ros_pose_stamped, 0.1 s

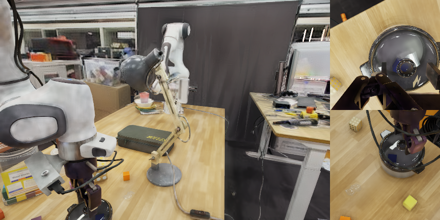R 386 -99 97, -1 0 -100, 24 97 0, 61. Camera 145 -470 504, 83 46 -31, 49 -87 2
pose: {position: {x: 0.3858, y: -0.0987, z: 0.0971}, orientation: {x: -0.120, y: -0.993, z: 0.000, w: 0.005}}
gripper: {position: 0.0612}

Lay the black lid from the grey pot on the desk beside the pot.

pose: {position: {x: 0.3872, y: -0.0994, z: 0.0906}, orientation: {x: -0.120, y: -0.993, z: -0.001, w: 0.004}}
gripper: {position: 0.0570}
